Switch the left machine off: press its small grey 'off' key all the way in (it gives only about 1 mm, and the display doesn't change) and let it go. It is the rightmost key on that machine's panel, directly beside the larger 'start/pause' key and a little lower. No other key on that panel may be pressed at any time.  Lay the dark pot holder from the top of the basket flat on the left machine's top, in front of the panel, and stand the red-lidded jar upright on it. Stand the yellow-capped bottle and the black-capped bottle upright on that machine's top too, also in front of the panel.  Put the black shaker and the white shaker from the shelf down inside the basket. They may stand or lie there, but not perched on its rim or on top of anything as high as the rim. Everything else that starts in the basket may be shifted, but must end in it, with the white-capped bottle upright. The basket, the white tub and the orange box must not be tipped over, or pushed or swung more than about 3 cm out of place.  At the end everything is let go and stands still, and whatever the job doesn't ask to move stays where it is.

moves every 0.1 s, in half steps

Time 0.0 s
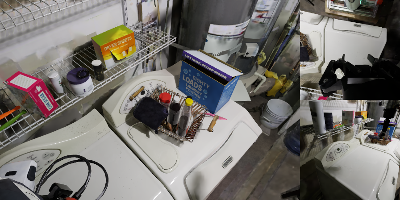C548 R438647276510599508440513421088e533576206

R484514522503504503491
R470530544506508506491
R462538557508512510492
R458546571509514509489
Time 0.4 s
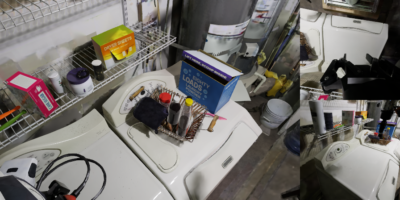C548 R434651280507599510437512423079e531575208

R456548576509516509489
R455550580510516511489
R466538562509514508500
R464538563509514508489
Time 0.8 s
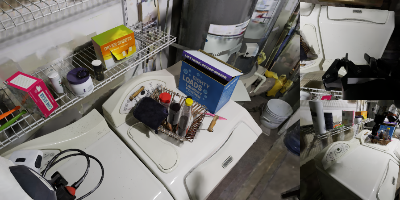C548 R428658290502599513431511428067e525574214

R461536566511514509489
R455540574512516511491
R463532561509512508500
R462534563509514508489
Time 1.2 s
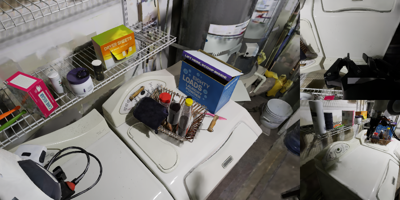C548 R422664298498599517426510433055e520573219

R455534568511514509489
R447536576512516511491
R458530563509512508500
R454532566509512508489
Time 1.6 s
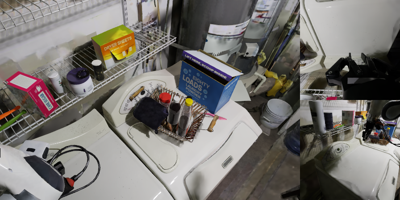C548 R417670306495598521422509438044e514574225

R450532571509514509489
R444536578510516511491
R454530564509512508500
R452534564509512508489
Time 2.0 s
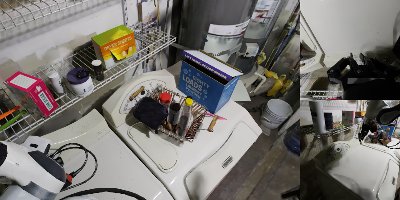C548 R411675315492596526418508444033e508575232

R449534570509514509489
R443538576510516511491
R454530564508512510500
R451534567508512510489
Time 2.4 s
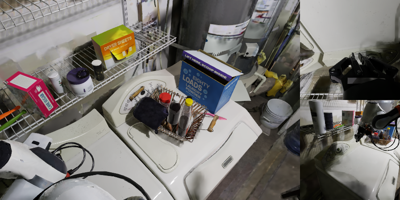C548 R405681323489595530414506449022e503577240

R448534572508514512489
R446536577510514511491
R455532568508512510500
R458530564507512508489
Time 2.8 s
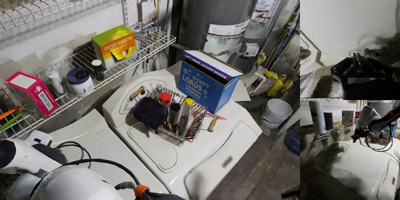C548 R399687332486593534411503455010e497581247

R462524557507510508489
R465518552507510508491
R466514545506508506500
R471512539506506504500
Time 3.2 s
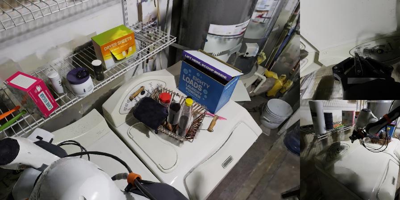C548 R396690338485592536409501459000e494584252

R473508532506506504500
R476508529506504504500
R479506526506504504500
R481506525506504504500
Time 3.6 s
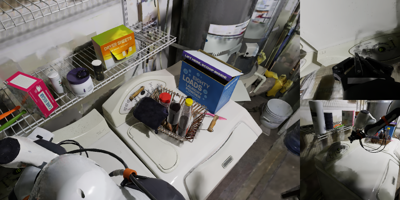C548 R393692341484591538408500460000e492586255

R481506525505504503500
R484504522505504503500
R487500517
R488498515
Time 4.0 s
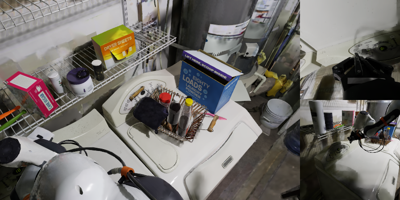C548 R392693342484591539408500462000e491587256

R491496511
R491496511
R493496511
R494496508
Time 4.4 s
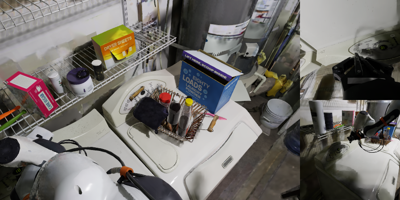C548 R392693343483590540407500462000e490587256

R496498506
R497500503
hold
hold
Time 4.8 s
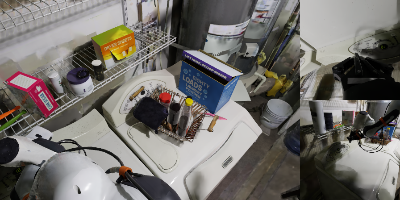C548 R391693344483590540407500462000e490587256

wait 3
R502504499
R503510501
R503516501
R503520501
R504522501
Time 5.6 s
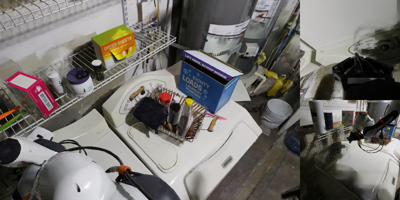C548 R391694344483590540407500462000e489588257

R504522501
R504520501
R504520499
R504520499
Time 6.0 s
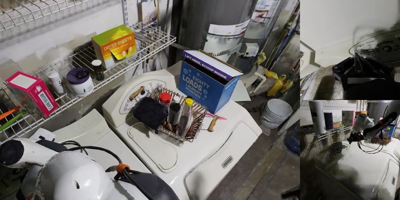C548 R391697345483590540407500462000e488589258

R504520499
R506520498
R506520498
R506520498
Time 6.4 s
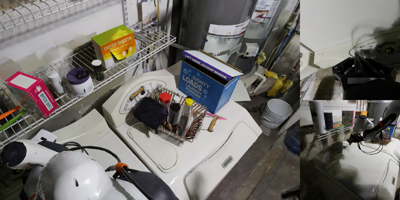C548 R392700345483590540407500462000e487590259

R506520498
R506520498
R506520498
R506520498
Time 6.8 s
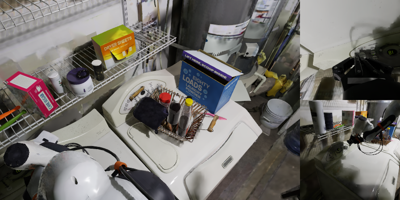C548 R392703346483590540407500462000e486591260

R506520498
R504520499
R504520499
R501518502
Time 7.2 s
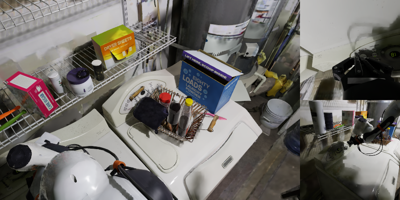C548 R392706346483590540407500462000e485592261

R499518504
R498514507
R493512511
R489510512
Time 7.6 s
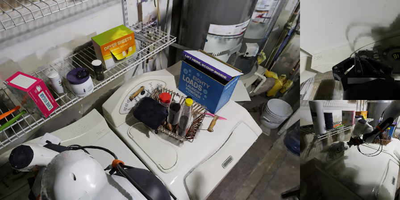C548 R392708347483590540407500462000e485593262

R489508512
R489508510
R491508509
R491508511
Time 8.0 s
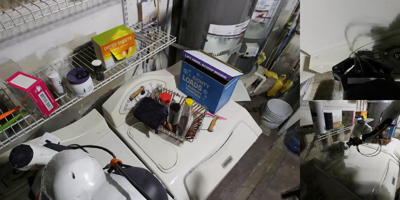C548 R391710348483590540407500462000e483595263

R491506511
R491506511
R491506511
R491506511
